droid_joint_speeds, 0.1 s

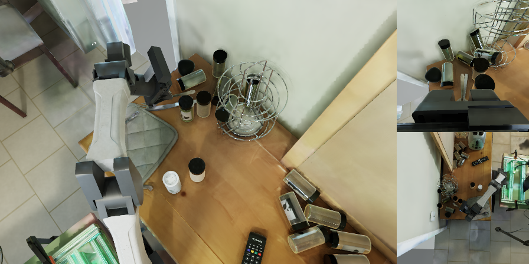R joints 57 134 130 -65 50 68, 368 375 61, 76 -22 -61, -33 -94 -7, 4. Camera 171 -14 732, 26 32 -91, 77 -64 -1

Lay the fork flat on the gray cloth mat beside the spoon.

[0.03, -0.14, -0.19, 0.13, -0.01, -0.06, 1.00]
